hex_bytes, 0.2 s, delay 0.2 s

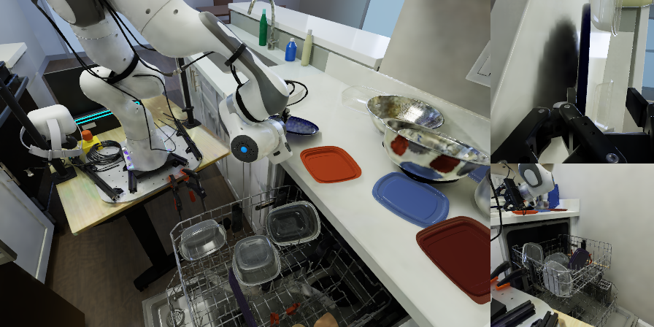R 144 446 714, 43 33 84, 14 -95 29, 54. Camera 517, 0 66 75, 100 0 0

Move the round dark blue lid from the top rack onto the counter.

7FE7FC80280080080000F
